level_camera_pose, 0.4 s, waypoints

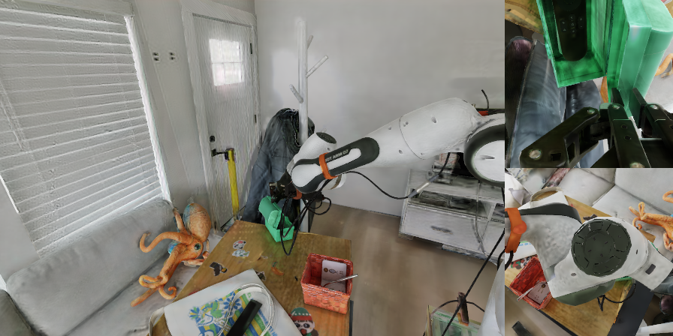R 59 483 854, -46 82 34, -88 -39 -26, 14. Camera 635, -2 37 93, 100 6 0
R515621464454582534412461474014

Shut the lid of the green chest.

R518621464443576531418450472000
